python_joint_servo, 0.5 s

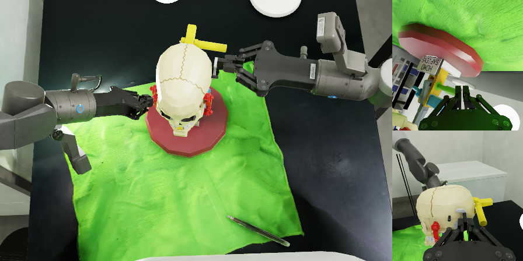R joints 60 52 -95 -82 74 -29 44, 429 -42 228, 18 98 -1, 98 -18 -3, 6. L joints -75 52 118 -91 88 -8 14, 433 104 64, 31 -70 -65, 67 64 -37, 4. Camera 105 19 891, 30 -1 -95, -3 -100 0
right.servo_j([1.041, 0.901, -1.654, -1.436, 1.284, -0.498, 0.760])
right.gripper.move(0.006)
left.servo_j([-1.313, 0.909, 2.056, -1.587, 1.532, -0.141, 0.244])
left.gripper.move(0.004)

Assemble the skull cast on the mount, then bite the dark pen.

right.servo_j([1.002, 0.917, -1.605, -1.457, 1.086, -0.609, 0.662])
right.gripper.move(0.000)
left.servo_j([-1.334, 0.942, 2.099, -1.649, 1.652, -0.126, 0.252])
left.gripper.move(0.020)
